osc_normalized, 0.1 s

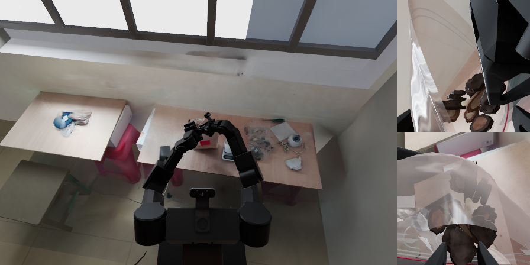R 593 6 269, 28 82 -50, 87 -43 -22, 25. L 576 36 302, 87 -16 -47, -49 -46 -74, 79. Camera -158 6 1367, 55 1 -84, 1 -100 -1

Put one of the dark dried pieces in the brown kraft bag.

[0.000, 0.000, 0.000, 0.000, 0.000, 0.000, 0.59, 0.000, 0.000, 0.000, 0.000, 0.000, 0.000, 0.16]
